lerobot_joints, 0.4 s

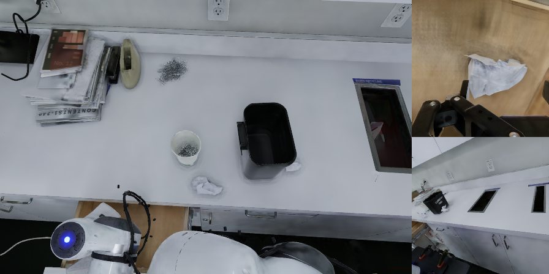R joints 54 66 18 -67 -31 140 71, 328 725 -109, 13 14 -98, -18 98 12, 87. Camera 227 397 792, 45 0 -89, 1 -100 0
{"j1.pos": 54.2, "j2.pos": 65.9, "j3.pos": 17.5, "j4.pos": -67.5, "j5.pos": -30.7, "j6.pos": 140.4, "j7.pos": 71.3, "grip.pos": 99}

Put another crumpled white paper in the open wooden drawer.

{"j1.pos": 46.4, "j2.pos": 44.9, "j3.pos": 19.7, "j4.pos": -92.2, "j5.pos": -29.4, "j6.pos": 142.5, "j7.pos": 71.0, "grip.pos": 100}
